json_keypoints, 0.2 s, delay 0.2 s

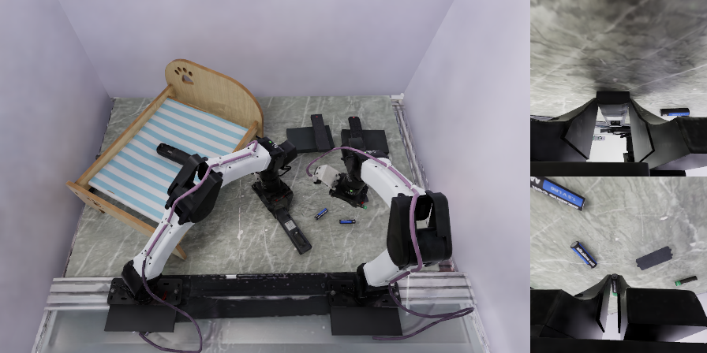R 264 -300 61, 10 1 -99, 93 -37 9, 9. L 254 -73 18, -20 -13 -97, 52 -85 1, 41. Camera -168 -15 958, 50 -1 -86, 1 -100 2
{"right": {"points": [251.6, -302.0, 180.3, 250.3, -294.9, 59.6, 277.3, -305.6, 62.2]}, "left": {"points": [277.0, -56.8, 134.2, 269.4, -98.9, 18.1, 237.8, -47.2, 17.2]}}

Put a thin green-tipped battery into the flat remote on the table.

{"right": {"points": [214.2, -255.3, 196.1, 239.6, -239.1, 79.5, 253.4, -253.3, 82.3]}, "left": {"points": [277.1, -56.9, 134.3, 258.9, -81.8, 17.9, 248.5, -64.7, 17.6]}}
